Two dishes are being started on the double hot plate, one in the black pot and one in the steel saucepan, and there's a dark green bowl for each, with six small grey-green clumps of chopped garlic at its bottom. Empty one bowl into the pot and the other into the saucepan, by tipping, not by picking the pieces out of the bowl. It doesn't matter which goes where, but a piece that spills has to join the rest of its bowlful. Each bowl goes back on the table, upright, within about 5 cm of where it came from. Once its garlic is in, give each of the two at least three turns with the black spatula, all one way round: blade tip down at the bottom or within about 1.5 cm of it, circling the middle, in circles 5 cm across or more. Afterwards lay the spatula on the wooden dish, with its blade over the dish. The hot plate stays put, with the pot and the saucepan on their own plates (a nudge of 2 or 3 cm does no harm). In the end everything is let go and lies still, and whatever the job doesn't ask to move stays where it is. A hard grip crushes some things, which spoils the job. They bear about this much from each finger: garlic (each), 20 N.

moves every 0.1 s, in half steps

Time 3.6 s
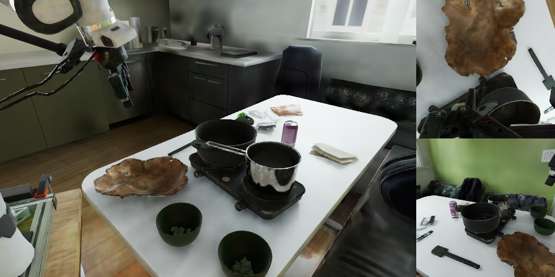C527 R441557423515595527479476595088e344472327

R507504489499504503460
R517508480497508505460
R539518450496518514460
R560528424495528523460
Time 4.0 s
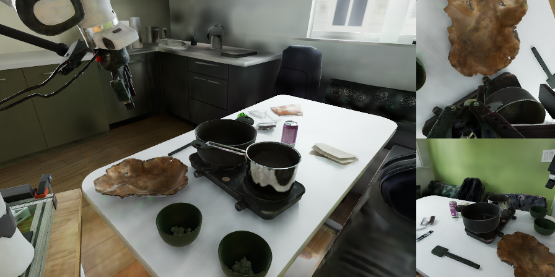C527 R443559420513595527484475596063e345471328

R585540391494538533469
R600548372492546540478
R610550364496548545487
R614550365498550547500
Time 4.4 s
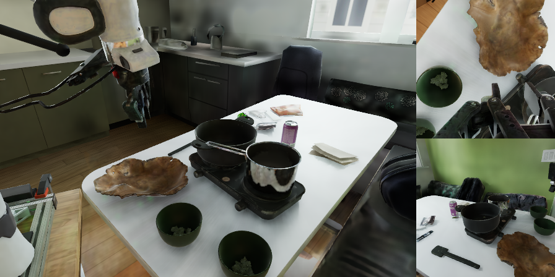C527 R456566401502597524512476596036e353467334

R619550367501550548500
R620552369503548549500
R622554369509548549500
R622556371513548548500
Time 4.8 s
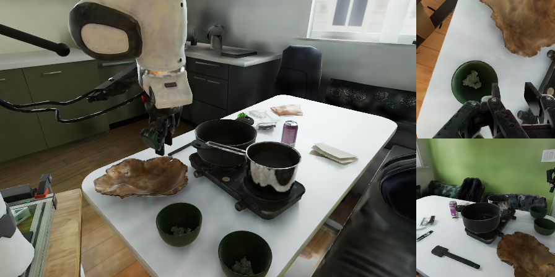C527 R472574380488595529543479588036e372462341

R624558374519548546500
R626560376523548545500
R627566380526548542500
R629570379529550539500
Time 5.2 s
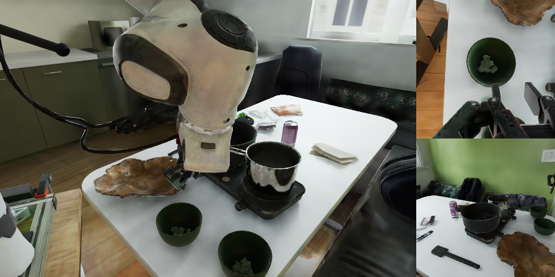C527 R487583360480588543569482570036e398464343

R629580383532548536500
R627588386534548535500
R613596407533542530500
R598602427531536524500
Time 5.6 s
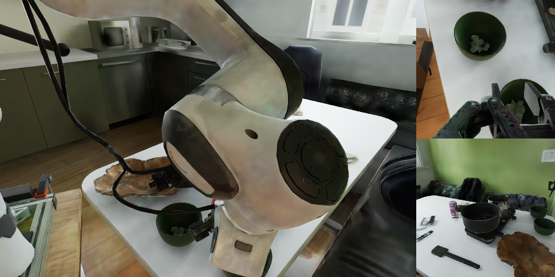C527 R502596343481577561588485546036e423474340

R569586461522522516500
R546566487516510510500
R531532505509502503500
R525504511508500499500
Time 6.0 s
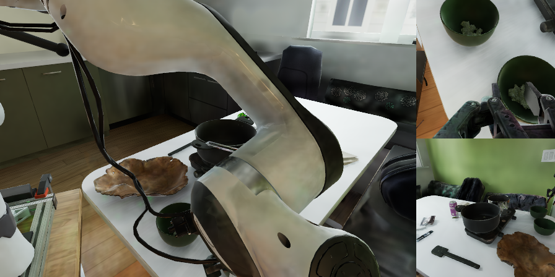C527 R507609340482572567592488538036e436484337

R519486508506500498500
R516482505506500498500
R511482503
R509484503
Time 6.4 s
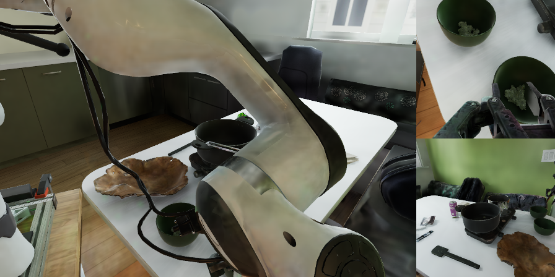C527 R508608340482571568591487539036e437485337

R509488501
R506492500
hold
hold
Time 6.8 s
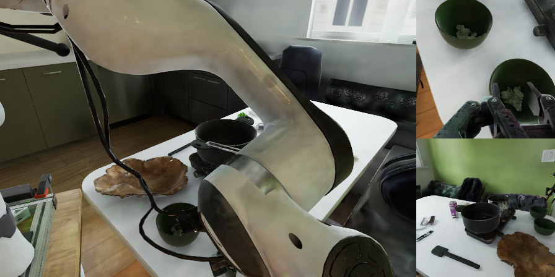C527 R509606340482570569591486538036e437485337

R501504502
R501504502
hold
hold
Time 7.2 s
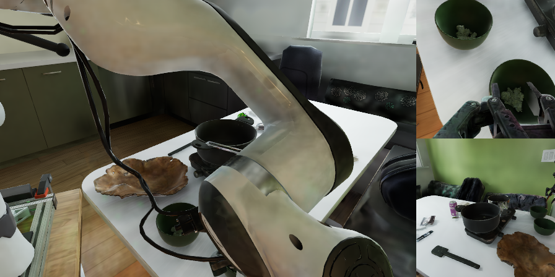C527 R509606341482570569591486538036e437485337

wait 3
R494510506
R488520516
R479554532
R468588546
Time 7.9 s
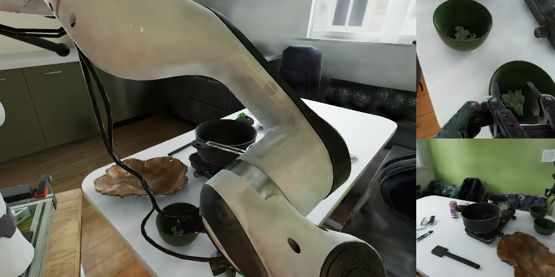C527 R509609343482569570592486538036e438486337

R466614544
R466626538
R474606523
R483582512
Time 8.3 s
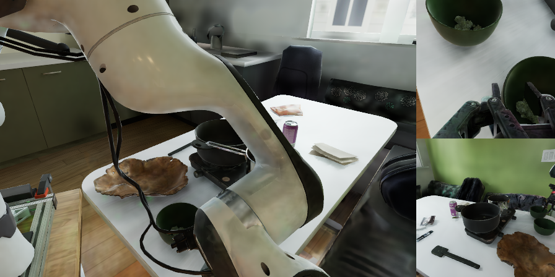C527 R505625349481568571592487538036e443492338

R490552501495500497500
R497532497494500495500
R501512496494500495500
R503502497494500495500
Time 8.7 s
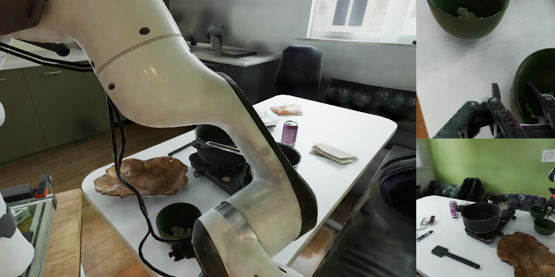C527 R504630349481568571592487537036e445494338

R503500497494498495464
R501500497494498495464
R499502498495498497466
R499502498495500497476
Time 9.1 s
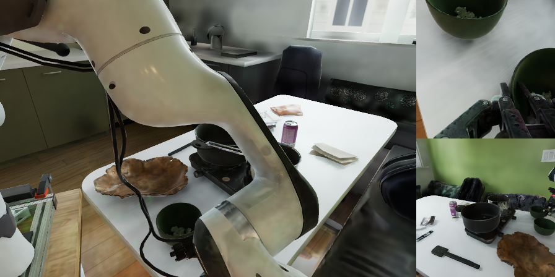C527 R504630349481568571592486537013e445494338

R497502497495500497484
R497504497495500497490
R495504497495500497490
R495504497495500497490
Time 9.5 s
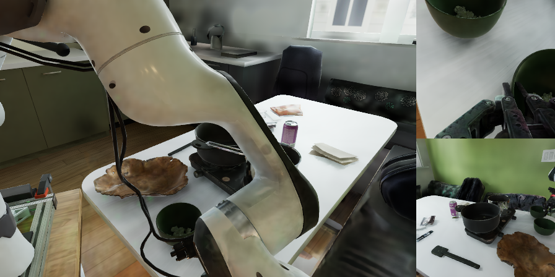C527 R505630349482569570592486538011e445494338

R493504498
R491502499
R491502499
R491502499
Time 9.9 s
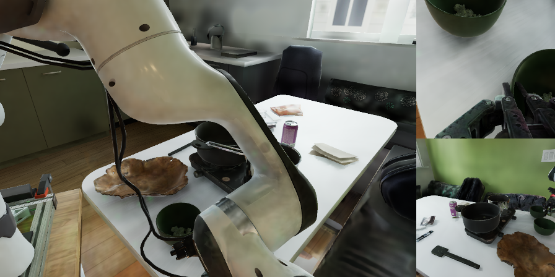C527 R505630349482570569592486538011e445494338

R493490498
R493478498
R494458500
R497438503
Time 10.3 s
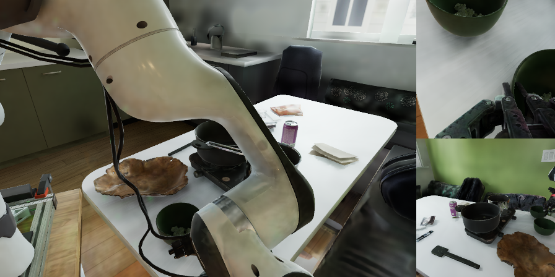C527 R504629349483571569592486538010e444492339

R509398516497498499490
R518364530493498498490
R537336557488500495490
R549320581484500495490
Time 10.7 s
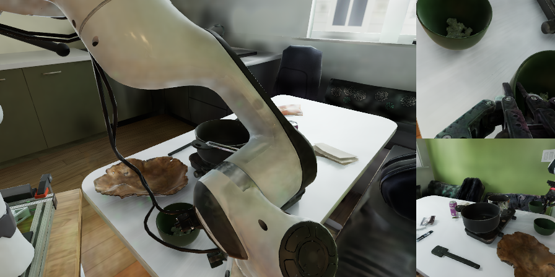C527 R509615353485574566591485539010e437485342

R563328604477500493490
R570344614472500490490
R579368624469502489490
R589386627467502489490
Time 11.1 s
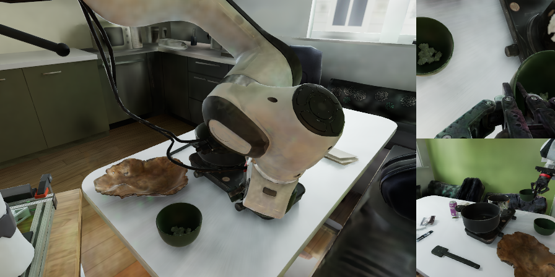C527 R520594370490583555590484541010e427476349

R600406630465502490490
R609420631465502490490
R605438620468502491490
R603454606470502493490
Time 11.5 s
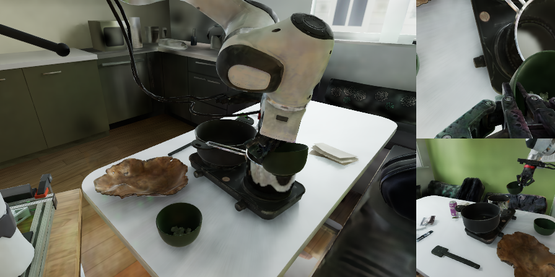C527 R532583391496592540589485544010e425476357

R586474573477502495490
R572486548482502497490
R553494521487502500490
R539494504492502501490
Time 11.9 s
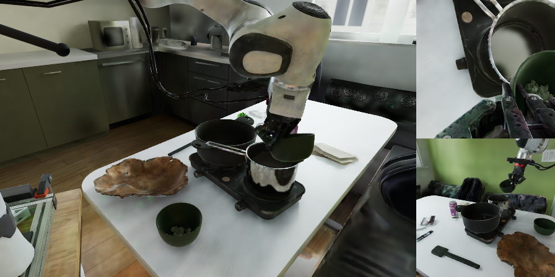C527 R539582400498594533588486545010e428479361

R528490497494502502490
R524488497
R520484496
R520484496
